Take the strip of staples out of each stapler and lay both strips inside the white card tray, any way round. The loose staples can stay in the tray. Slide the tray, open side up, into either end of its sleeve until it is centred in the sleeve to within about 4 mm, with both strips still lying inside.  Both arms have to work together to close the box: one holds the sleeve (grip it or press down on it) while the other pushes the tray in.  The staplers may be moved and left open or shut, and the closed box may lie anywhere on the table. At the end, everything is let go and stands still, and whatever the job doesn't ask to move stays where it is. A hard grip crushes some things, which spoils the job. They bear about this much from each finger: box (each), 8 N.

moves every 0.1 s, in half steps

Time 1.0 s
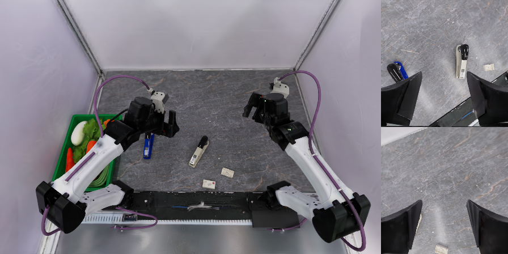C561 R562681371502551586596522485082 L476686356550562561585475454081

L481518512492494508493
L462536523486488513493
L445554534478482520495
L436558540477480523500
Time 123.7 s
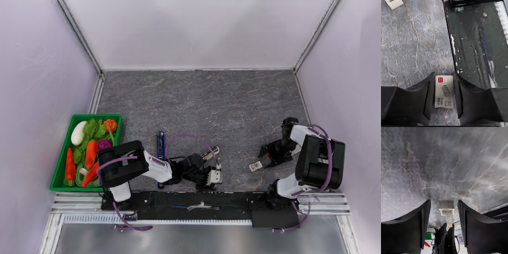C561 R580738334488599494537499407049 L524734307585551485483499401031

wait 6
L500488500
L500476500
L515462509500492500500
L531448517501482497500
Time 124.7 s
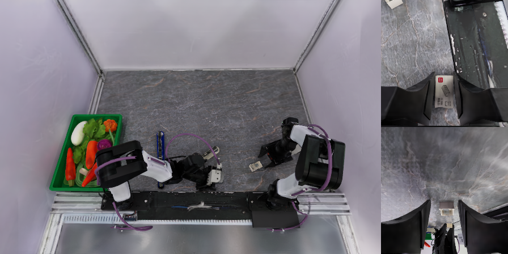C561 R580738334488599494537499407049 L524733307584552485484498401031

L557450532503466497500
L574462542501454497500
L558478539500458500500
L556498546499452503500
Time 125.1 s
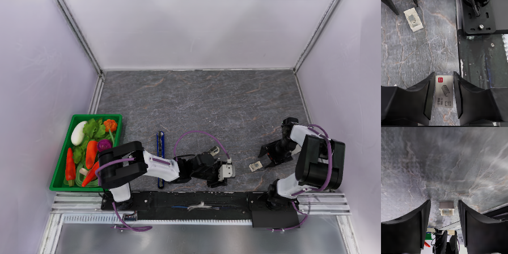C561 R580738334488599494537499407049 L535726311587549498497500400031

L554508551498448505500
L548504543499454503500
L558496545498452501500
L560494550500446500500
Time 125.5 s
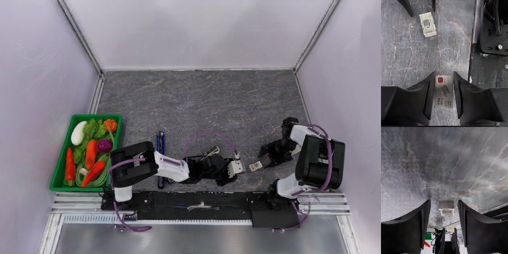C561 R580738334488599494537499407049 L544727316585551513516499401031

L552496545500454500500
L554498547500452500500
L543502545499452503500
L541502541501456502500
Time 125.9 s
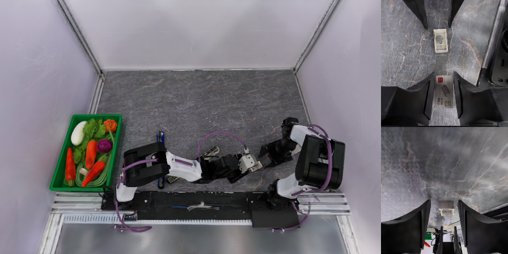C561 R580738334488599494537499407049 L554727321581551528534499406031

L534508535500460500500
L521516530501466502500
L518518527501470502500
L509518522503478501500
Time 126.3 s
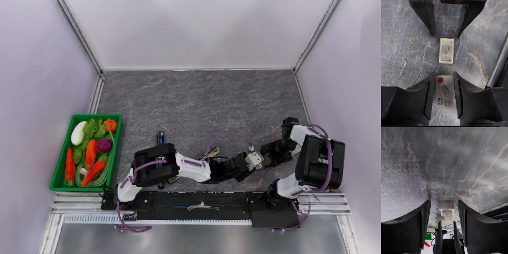C561 R580738334488599494537499407049 L559730325576552538545499411031

L504514514502484499500
L499514509501488497500
L500510506503490497500
L503506507502490495500
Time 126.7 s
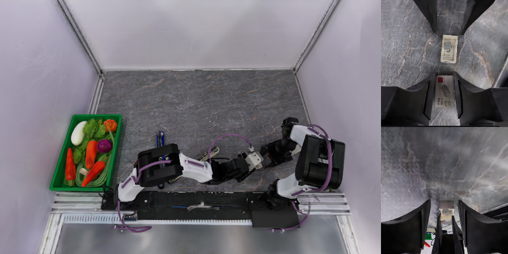C561 R580738334488599494537499407049 L558734325574554539547500412031

L503502507504490494500
L505502507503492492500
L505504507503492492500
L502502506504492494500
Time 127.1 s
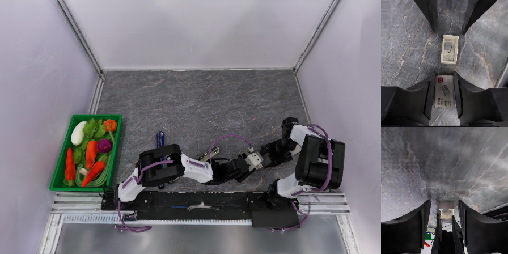C561 R580738334488599494537499407049 L559735325575553540547499412031

L500502504502492495500
L497502503503492497500
L497502503503492497500
L497500503503492497500
L497502503503492497500
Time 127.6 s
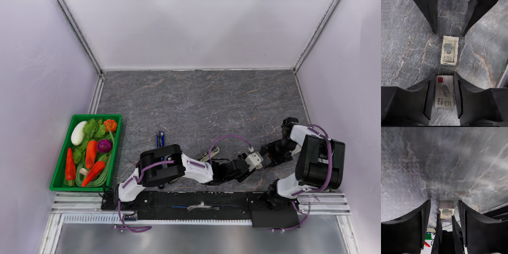C561 R580738334488599494537499407049 L559734326575552541548499412031

L497502503501494497500
L495502504
L494504502
L494504502
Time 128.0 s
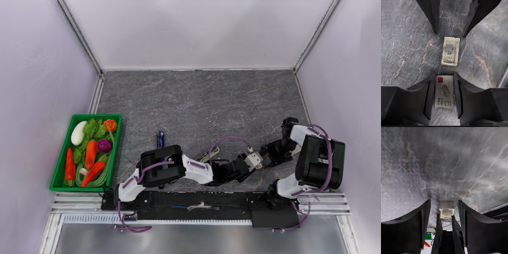C561 R580738334488599494537499407049 L559734326575551543550499413031

L496502502
hold
hold
L500496496501498502500
L504492494501496502500
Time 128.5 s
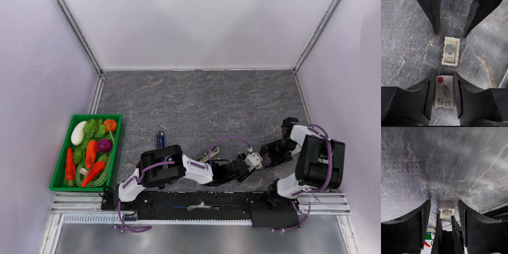C561 R580738334488599494537499407049 L559734326575551543551499414031

L505496491500494500500
L508500488
L507498491
L507498495
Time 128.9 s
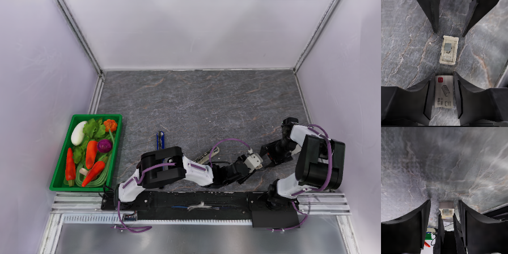C561 R580738334488599494537499407049 L559734325574550545553499415031

L507498497
L507498497
L507498497
L507498497
L507498497
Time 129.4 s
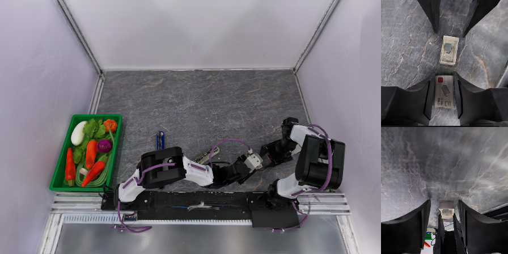C561 R580738334488599494537499407049 L559734325573550546553499415031

L507498497
L506498498
hold
hold
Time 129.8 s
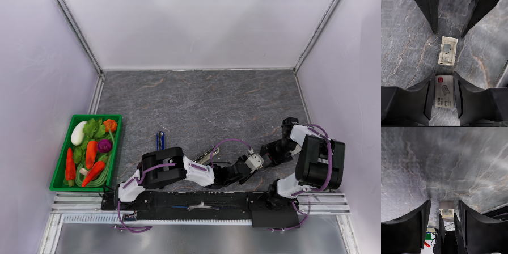C561 R580738334488599494537499407049 L560734324573551545553499415031

hold
hold
R500500500500500500492 L500498500500500500511
R500500500500500500492 L500498500500500500511
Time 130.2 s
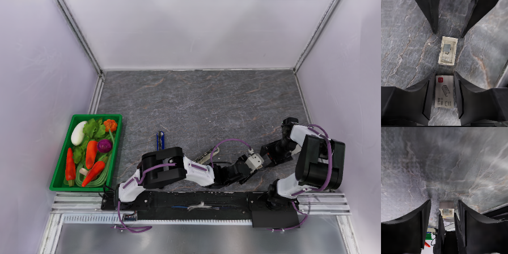C561 R580738334488599494537499407048 L560735324573551545553499415033

R500500500500500500489 L500498500500500500509
R500500500500500500495
L502496499
L502496499
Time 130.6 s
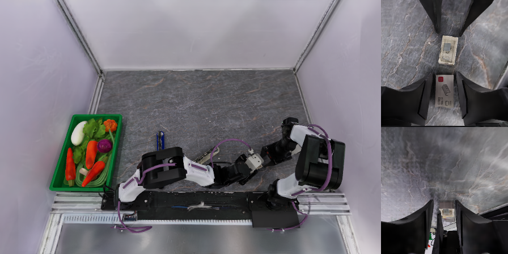C561 R580738334488599494537499407038 L560735324573551545553500415042

L502496499
L503496501
R500500500500500500492 L503496501
R500500500500500500492 L503496501
R500500500500500500488 L503496501
R500500500500500500493 L503496501
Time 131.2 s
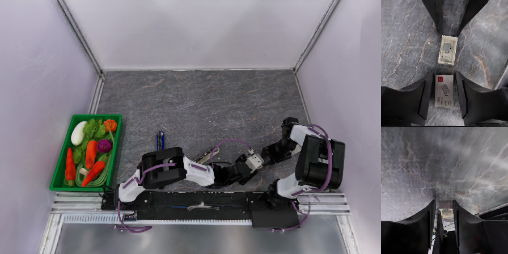C561 R580738334488599494537499407027 L560735324573551545553499415042

R500500500500500500495 L503496501
hold
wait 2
R500500500500500500492
R500500500500500500492
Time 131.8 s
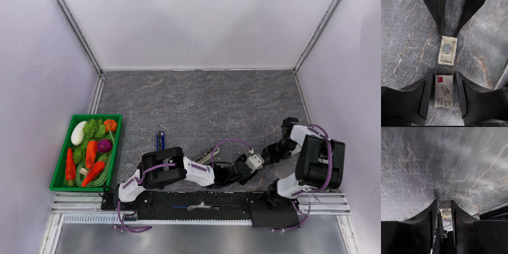C561 R580738334488599494537499407020 L560735324573551545553499415042

R500500500500500500488
R500500500500500500493
R500500500500500500495
hold
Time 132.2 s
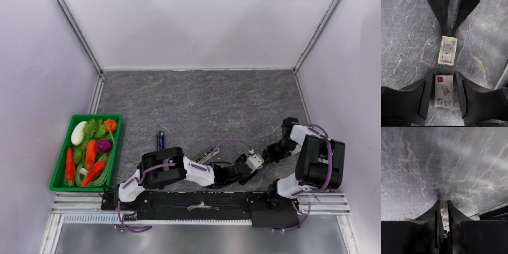C561 R580738334488599494537499407012 L560735324573551545553499415042

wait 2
R495500493503496501500
R490500487505494502500
R482500484505494502500
R477500481504496500500
R474500485
R472502486
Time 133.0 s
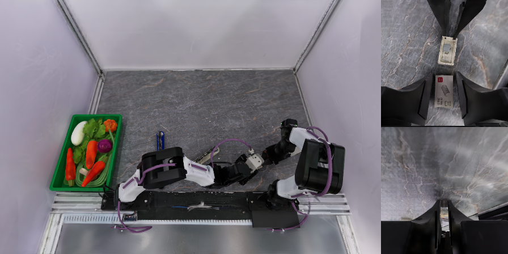C561 R578737332489599496538500408012 L560735324573551545553499415042

R477502488
R477502488
R476502489
R477502488
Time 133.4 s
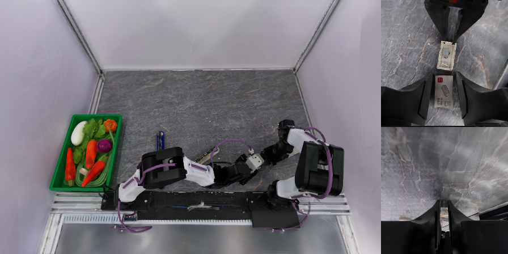C561 R576737332489599496538500408012 L560734324573551545553499415042

R482502488
R488500492
R488502492
R488502492
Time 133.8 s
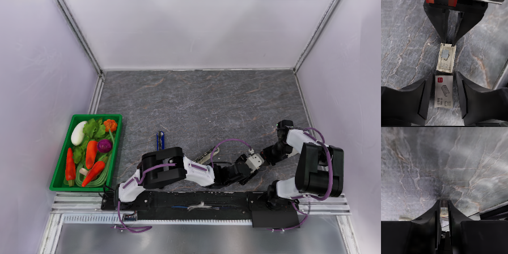C561 R575737331489599496538500408012 L560734324573551545553499415042

R490502491
R491500493
R495500498
hold
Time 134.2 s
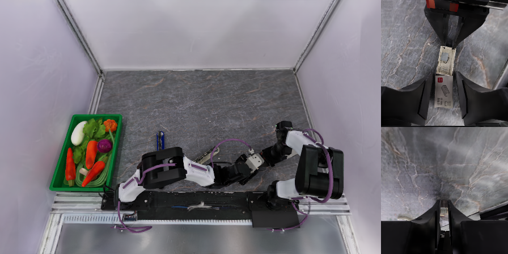C561 R574737330488599496538501408012 L560734324573551545553499415042

hold
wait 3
L500500500500500500495
L500500500500500500495
L500500500500500500495
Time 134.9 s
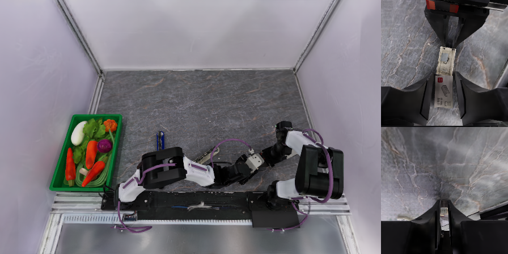C561 R574738330488599496538501408012 L560734324573551545553499415037

hold
hold
hold
L500500500500500500495
L500500500500500500495
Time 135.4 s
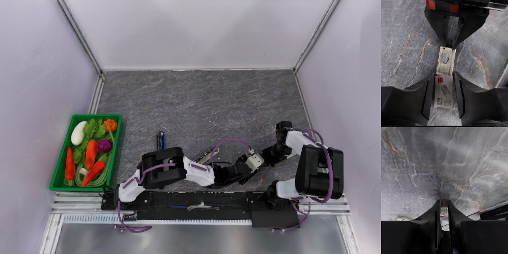C561 R574738330488599496538501408012 L560734324573551545553499415034

L500500500500500500495
hold
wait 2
R498500501500492500500
R496500500500486500500
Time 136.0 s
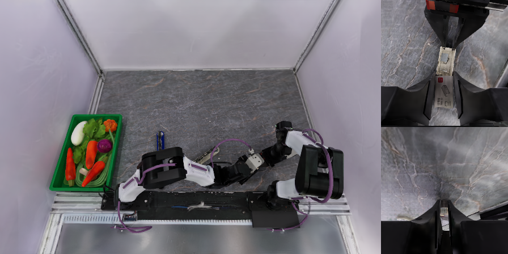C561 R574738330488599496539501408012 L560734324573551545553499415031

R494500502500474500500
R495500504500462500500
R496500510502466499500
R496496517504474500500
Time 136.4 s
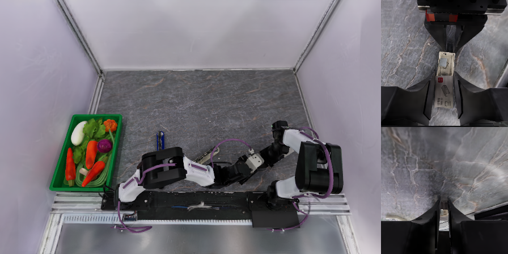C561 R572738329488599493551500414012 L560734324573551545553499415031

R497494519506486500500
R496494517506494498500
R493494514
R489494511
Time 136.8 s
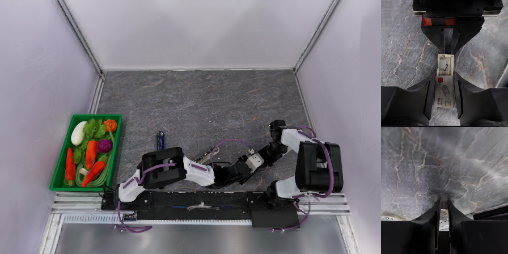C561 R571738329488599493555500416012 L560734324573551545553499415031

R491494510
R496494510
R500494511
R503494512
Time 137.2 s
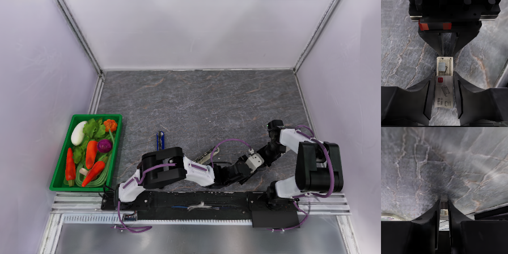C561 R570738329488599493555500416012 L560734324573551545553499415031

R503494512
R502494510
R502494510
R501496508
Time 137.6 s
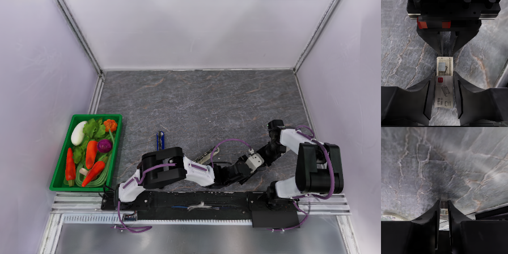C561 R570738330489599494554501416012 L560734324573551545553499415031

R500498506
R502498506
R502498504
hold
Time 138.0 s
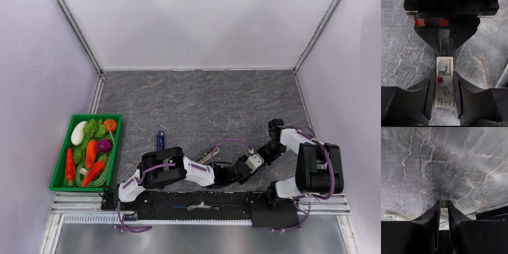C561 R570738330489599495554502416012 L560734324573551545553499415031

hold
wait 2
R496500495498502501495
R491500493498502501495
R482500488
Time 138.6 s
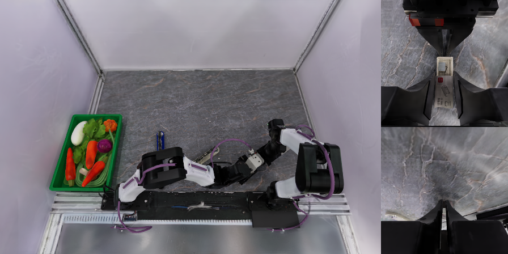C561 R569737331489599495554502416004 L560734324573551545553499415031

R475502482498504501500
R473502477
R475504471496506500500
R481508471494504500500
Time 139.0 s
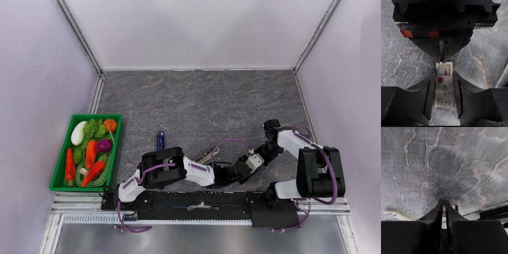C561 R566737330489599497554503416004 L560734324573551545553499415031

R484508472494504500500
R486510471494504500500
R486508473494504500500
R485508474494502500500
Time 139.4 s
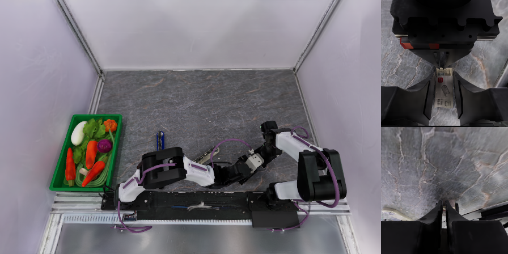C561 R564737329489599497553503416004 L560734324573551545553499415031

R485508474494502500500
R485508474494502500500
R490508476494504500500
R495508478494504500500
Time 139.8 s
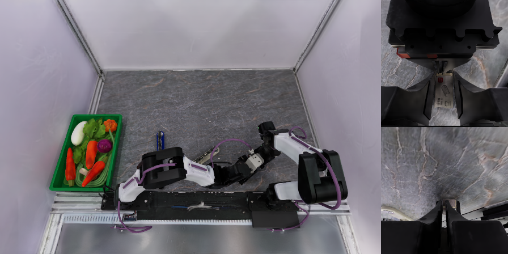C561 R562737328489599497553503415004 L560734324573551545553499415031

R498508479494502500500
R498510479494502500500
R498508479
R498508479
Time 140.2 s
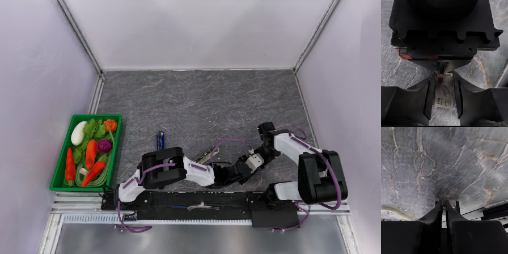C561 R562737327489599496553502415004 L560734324573551545553499415031

R497506484
R498504490
R498502494
R498500496
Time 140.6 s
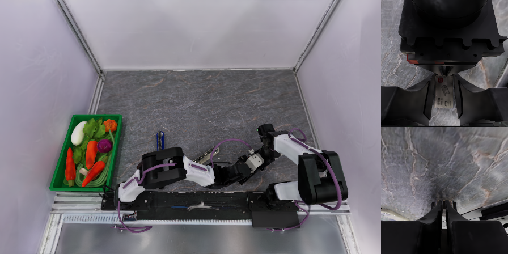C561 R562738325489599495552501415004 L560734324573551545553499415031

hold
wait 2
R514496507 L498498501500500500506
R529492516 L500498500500500500506
R537476521500498500514 L500496500500500500514
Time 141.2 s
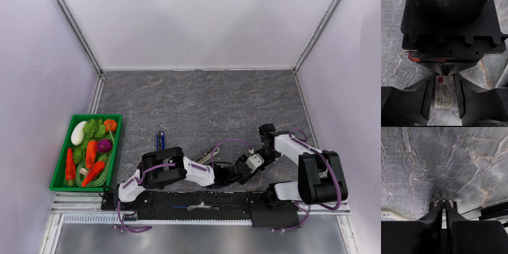C561 R563737326489599494551501414005 L560734324573551545553499415038

R540460527502498499514 L500494500500500500510
R535442526502494499518 L500494500500500500507
R535434520499494498509 L498494501
R532432515499494498521 L498476501
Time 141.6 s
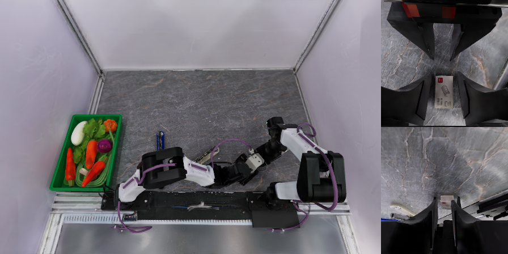C561 R567731330488599495550502414024 L560734324573551545553499415046

R533432510499494498516 L497458499
R524452501499494498511 L490442496
R518470497497494499500 L484430492
R511486495497494499500 L480430489
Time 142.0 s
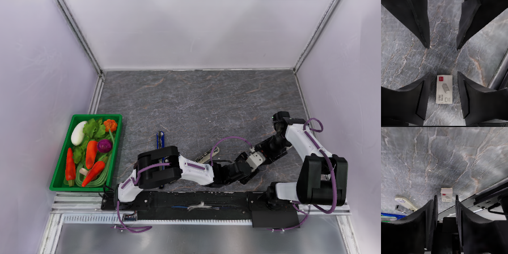C561 R570724331488599495551502414039 L560728324574550545553499415046

R511490500 L474446485
R509492507 L469472483
R510492509 L463490485499498509500
R508494510 L460502488499498509500
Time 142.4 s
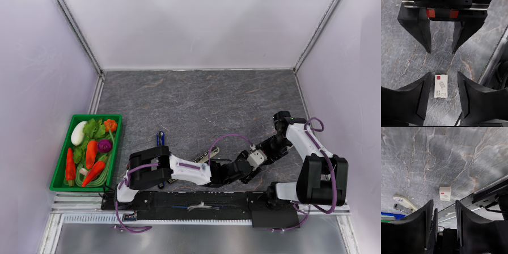C561 R570723331488599494552502415039 L560720322576548545553497415046

R507498506 L459504489500498511500
L461502490499498509500
L463496490499498509500
L466498491499498507500
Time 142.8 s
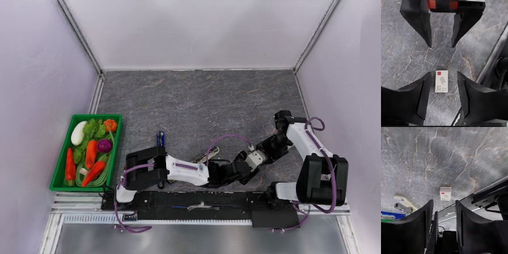C561 R571723331488599495553502415039 L558719321575548545553498415046

L469504494499500507500
L472510496499500509500
L472514496499500509500
L475514497499500509500
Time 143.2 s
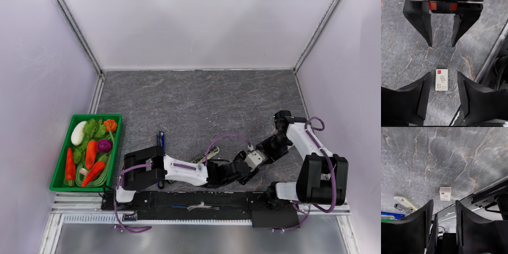C561 R571723331488599495553502415039 L557718321575549545553498415046

L475512497500500506500
L480510498500500506500
L487504499
L496500500
